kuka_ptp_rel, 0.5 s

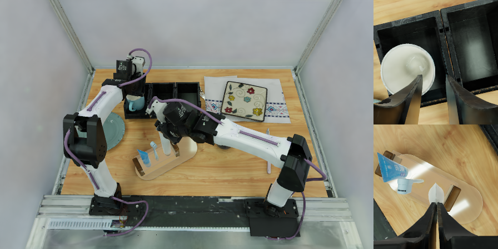R joints 62 98 88 -33 1 2, 217 102 217, 36 64 -68, 87 -49 0, 0. L joints -7 103 81 -21 4 4, 479 239 151, 70 -15 -70, -21 -98 0, 30. Camera -167 10 952, 50 2 -86, 1 -100 -1

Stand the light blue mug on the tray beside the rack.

R: PTP_REL {A1 0.00, A2 0.44, A3 -0.24, A4 0.30, A5 -0.07, A6 0.05}
R: GRIP(0.0)
L: GRIP(29.9)
